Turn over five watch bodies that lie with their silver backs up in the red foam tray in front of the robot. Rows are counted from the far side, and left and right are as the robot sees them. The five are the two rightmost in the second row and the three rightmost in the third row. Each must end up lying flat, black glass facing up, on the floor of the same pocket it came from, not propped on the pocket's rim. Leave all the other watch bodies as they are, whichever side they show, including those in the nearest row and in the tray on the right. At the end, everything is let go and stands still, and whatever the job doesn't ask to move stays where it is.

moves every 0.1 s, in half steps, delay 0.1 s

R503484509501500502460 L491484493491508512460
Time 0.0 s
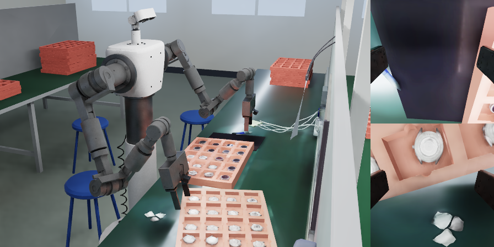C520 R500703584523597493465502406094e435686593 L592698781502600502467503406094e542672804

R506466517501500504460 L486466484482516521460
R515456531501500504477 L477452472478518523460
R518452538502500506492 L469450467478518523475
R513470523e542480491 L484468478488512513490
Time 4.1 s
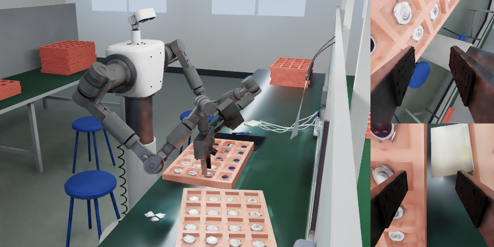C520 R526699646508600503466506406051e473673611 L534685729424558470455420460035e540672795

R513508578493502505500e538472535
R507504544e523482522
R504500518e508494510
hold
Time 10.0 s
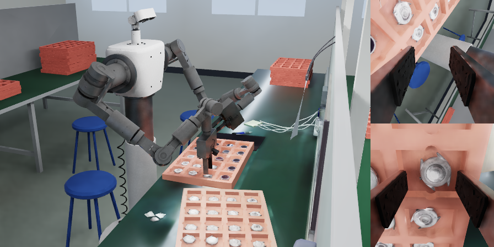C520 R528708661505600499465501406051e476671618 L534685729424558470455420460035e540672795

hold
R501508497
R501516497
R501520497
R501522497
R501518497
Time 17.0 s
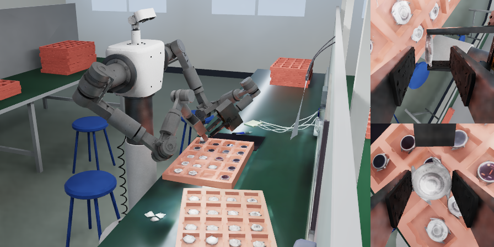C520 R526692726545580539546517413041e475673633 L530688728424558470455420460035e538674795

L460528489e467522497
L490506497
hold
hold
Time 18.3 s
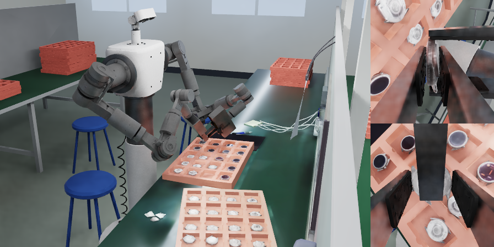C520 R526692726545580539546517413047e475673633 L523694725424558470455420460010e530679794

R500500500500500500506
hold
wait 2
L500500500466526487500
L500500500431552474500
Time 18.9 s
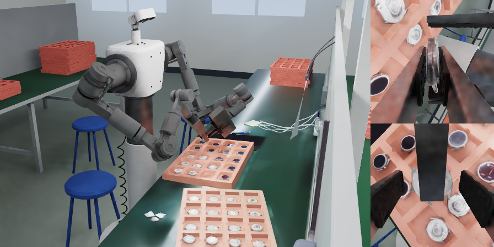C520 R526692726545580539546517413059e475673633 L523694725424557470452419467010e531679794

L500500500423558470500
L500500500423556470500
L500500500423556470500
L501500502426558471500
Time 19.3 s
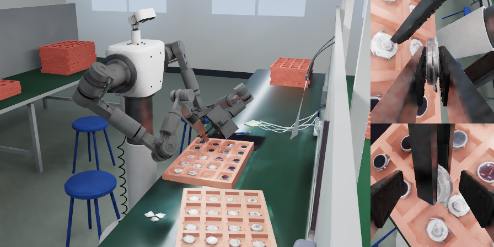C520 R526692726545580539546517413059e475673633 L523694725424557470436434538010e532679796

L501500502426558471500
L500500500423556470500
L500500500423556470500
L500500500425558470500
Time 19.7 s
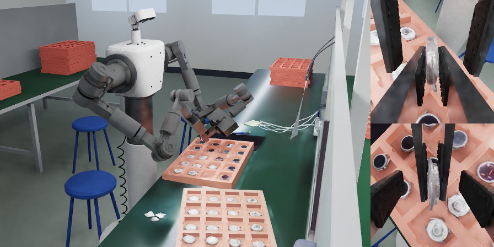C520 R526692726545580539546517413059e475673633 L523694725423557470456487589010e533678798

L500500500425558470500
L500500500424556472500
L500500500424556472500
L501500502423558470500
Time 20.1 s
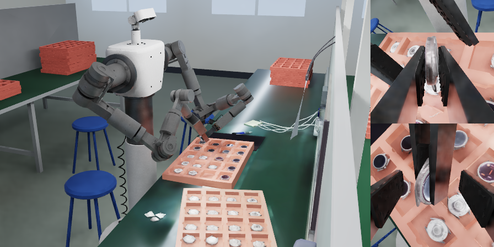C520 R526692726545580539546517413059e475673633 L523694725423557470502548588010e534678799

L501500502423558470500
L500500500425556470500
R500500500500500500476 L500500500458530483500
R500500500500498500476 L500502500493506498500
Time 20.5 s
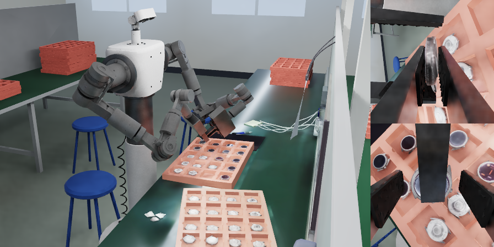C520 R526692726545580539546517413051e475673633 L523694725423557470543580542010e535677800

R500500500500500500491
R500500500500500500494
R501500502500500500494
R502500499500500500494
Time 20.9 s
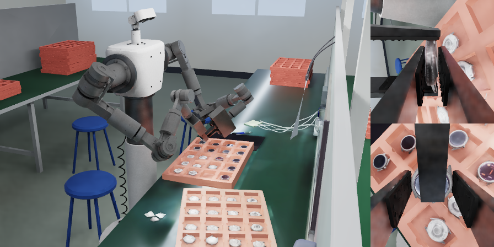C520 R526692726545580539546517413041e475673633 L523694725423557470544580540010e535677800

R500500500500500500504
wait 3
L500498500500500500514
L500500500500500500512
hold
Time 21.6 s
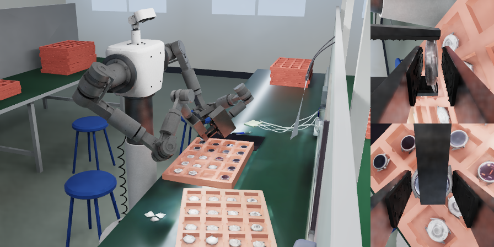C520 R526692726545580539546517413041e475673633 L523694725423557471544580540021e535677800

hold
hold
hold
L513490506500500500512
L525480510500500500512
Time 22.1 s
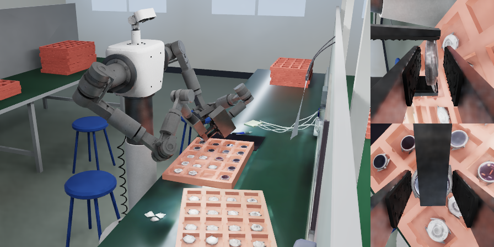C520 R526692726545580539546517413041e475673633 L523693725423557471544580540027e535677800

L532476512
L534474513
L536472512
L536474512
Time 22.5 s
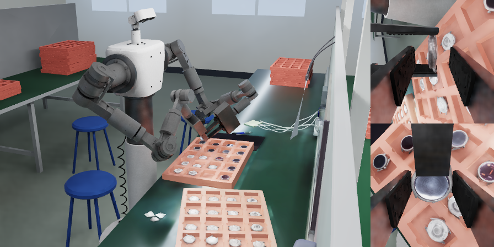C520 R526692726545580539546517413041e475673633 L530688728423557471544580540034e540673800

L522484507
L507494502
hold
hold
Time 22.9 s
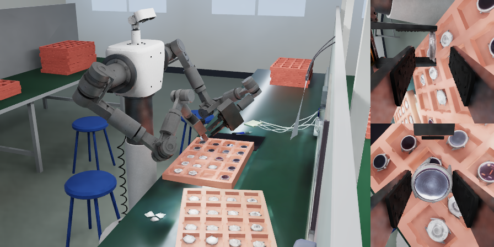C520 R526692726545580539546517413041e475673632 L534685729423557471545580540034e543670801

R513512470496508508500e501500491
R537540391487532524500e506496475
R548564304480560544500e510494456
R530564253475576556500e511490443
R493548258479576559500e511488441
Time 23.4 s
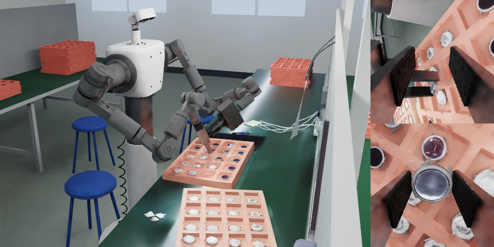C520 R532702697533593518513514402041e476672627 L534685729423557471545580540034e543670801

R472526298483564553500e509488448
R472510376491540533500e505492466
R487502453496516512500e502498487
R497500492
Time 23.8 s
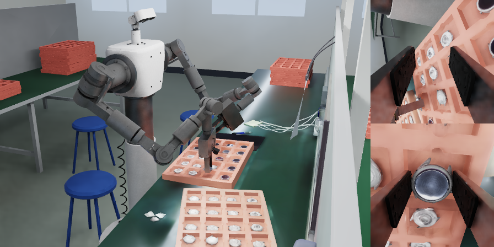C520 R529707662505600500472501404041e477670618 L534685729423557471545580540034e543670801

hold
hold
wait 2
R501506497
R501514496
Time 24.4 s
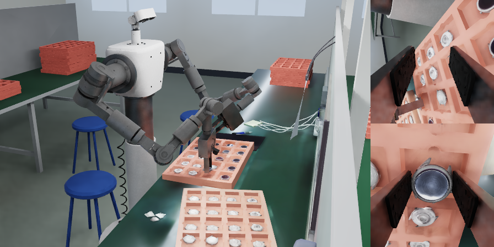C520 R529707662505600499471501404041e477670618 L534685729423557471545580540034e543670801

R501516496
R501514497
R500516500
R500518500
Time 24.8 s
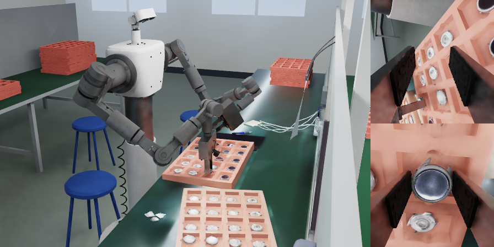C520 R529710661505600499471501404041e477671617 L534685729423557471545580540034e543670801

R499518498
R500518500
R500516500
R500512500
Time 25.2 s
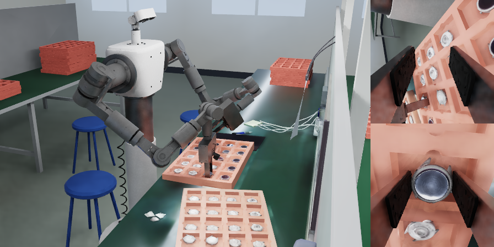C520 R529713661505600499471501404041e475672617 L534685729423557471545580540034e543670801

R500510500
R501508497
R501506497
hold
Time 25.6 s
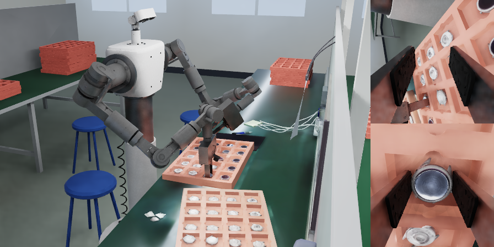C520 R530715661505600499471501404041e474673617 L534685729423557471545580540034e543670801

R500502500500500500514
R500500500500500500510
hold
hold
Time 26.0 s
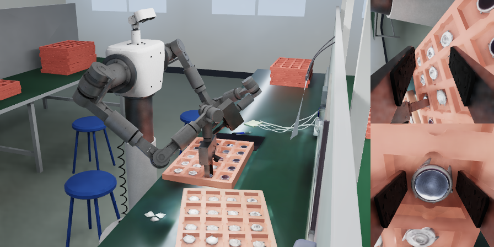C520 R530716661505600499471501404052e474673617 L534685729423557471545580540034e543670801

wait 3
R498488501
R498476501
R498452501
R498432501
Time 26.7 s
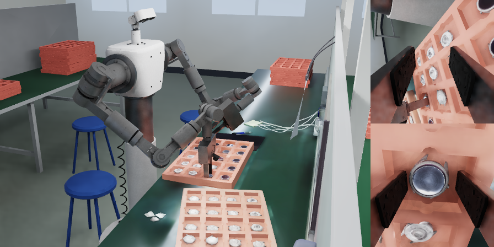C520 R529713661505600499471500404051e475672617 L534685729423557471545580540034e543670801

R499458503
R501490502
hold
hold
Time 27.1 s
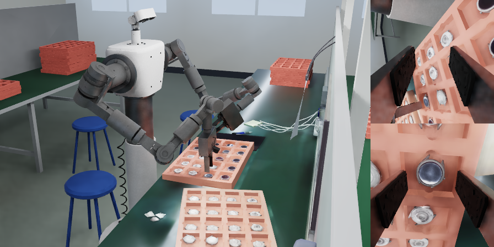C520 R529705661506600499471501404051e478670618 L534685729423557471545580540034e543670801

R476506511e488514507
R423520534500506500500e455540523
R382528549501512502500e432558535
R398522541503510501500e441548530
R457508518e472520512
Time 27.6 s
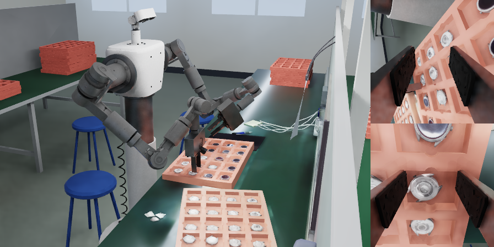C520 R512709668505600499466501406051e470676622 L534685729423557471545580540034e543670801

R491502503
hold
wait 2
R504506499
R509514495
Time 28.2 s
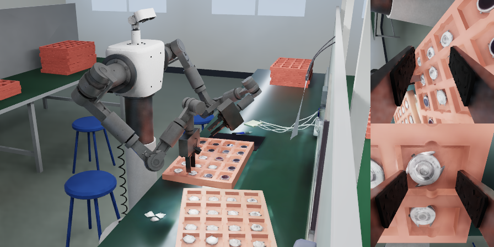C520 R509710669505600500465502406051e467679624 L534685729423557471545580540034e543670801

R509516495
R505514496
R501514497
R500516500
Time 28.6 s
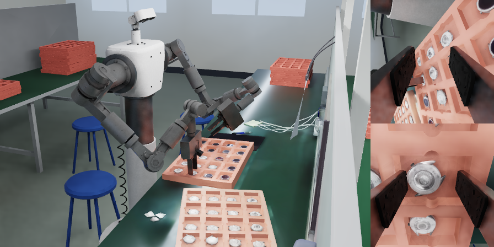C520 R511712668505600500465502407051e466679622 L534685729423557471545580540034e543670801

R502512499
R502510499
R500506500
R500504500e505496492
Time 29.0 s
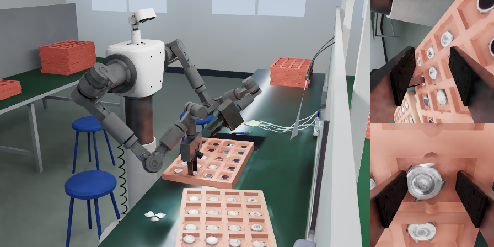C520 R511715668505600500465502407051e465680622 L534685729423557471545580540034e543670801

R499502498500500500492e505496490
R499500496500500500492
R499502496500500500488
R499502496498500501490
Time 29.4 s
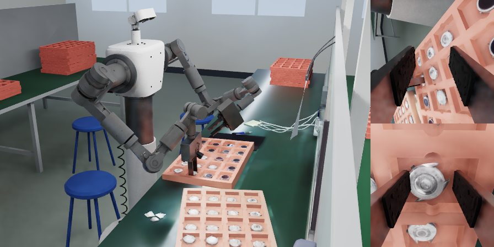C520 R511715669506600501465503406042e465680620 L534685729423557471545580540034e543670801

R499500496498500501488
R499502496500500500490
R498502494500500500486
R498502494500500500488
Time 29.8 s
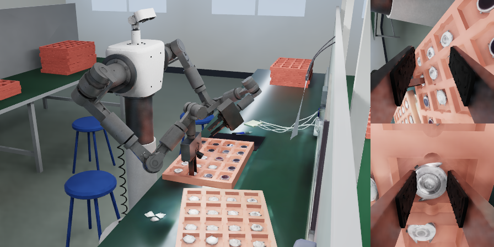C520 R511715668506600500465502406027e465680620 L534685729423557471545580540034e543670801

R498494494498500501495
R498484501
R499478504500500500519
R500472506500500500519
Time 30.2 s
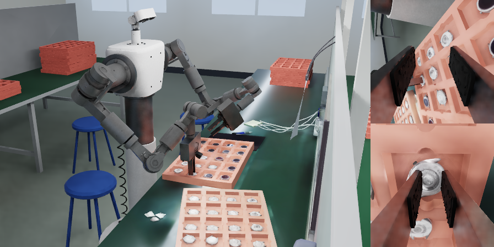C520 R510714667504600499465501406026e466679621 L534685729423557471545580540034e543670801

R500476506500500500517
R499480504500500500512
R499490503
Re505496492
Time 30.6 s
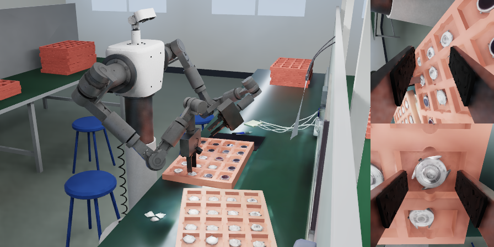C520 R510709668504600499465500406050e469678622 L534685729423557471545580540034e543670801

Re505496490
hold
hold
hold
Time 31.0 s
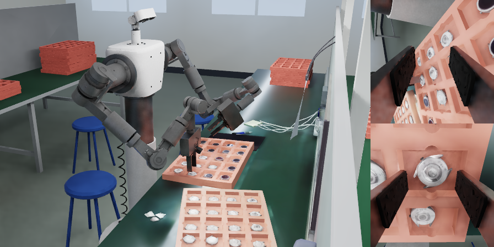C520 R510709669504600499465501406050e469677622 L534685729423557471545580540034e543670801

R501504497
R503510497
R501514497
R501514497
R501514497
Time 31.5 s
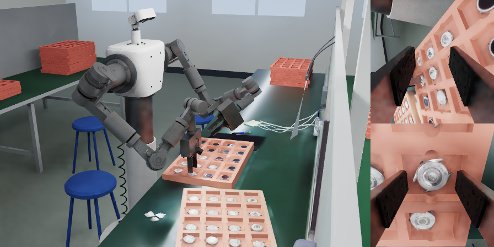C520 R511710668505600499465501406050e469677621 L534685729423557471545580540034e543670801

R499514498
R499514498
R500514500
R500514500
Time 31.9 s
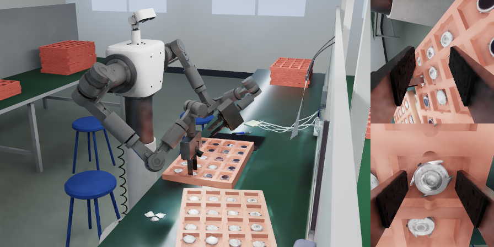C520 R511713668505600499465501406050e467678620 L534685729423557471545580540034e543670801

R500514500
R502512499
R502512499e498500488
R499508498
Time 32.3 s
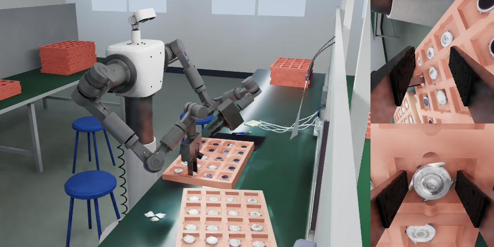C520 R511716668505600499465501406050e466679619 L534685729423557471545580540034e543670801

R499506498
R500504500500500500484
R500502500500500500484
R500500500500500500494
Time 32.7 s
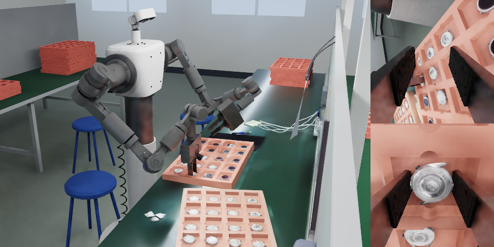C520 R511717668505600499465501406041e466679618 L534685729423557471545580540034e543670801

R500500500500500500494
R500500500500500500494
R500488500500500500504
R498476501
R498452501
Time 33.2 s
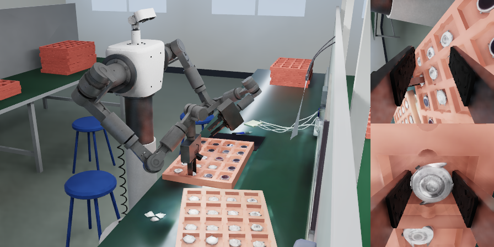C520 R510716668504600499465500406041e467679619 L534685729423557471545580540034e543670801

R496430501
R499456503
R501490502
hold
